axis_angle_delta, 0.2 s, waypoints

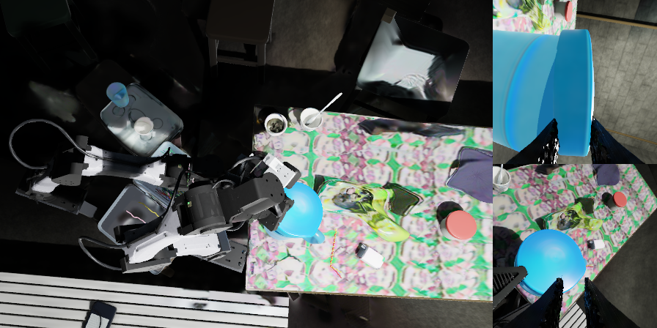R 118 -426 931, 41 -53 -74, -41 -83 37, 21. L 147 -387 775, 2 -98 -22, 16 -21 96, 26. Camera -81 -404 1782, 28 10 -95, 32 -95 0

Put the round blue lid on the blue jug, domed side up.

right position: 0.0 0.0 0.0; rotation: -0.55 0.44 0.72 0.1; gripper: 2.0
left position: -0.3 0.9 0.2; rotation: 0.99 0.10 -0.01 2.8; gripper: 0.9
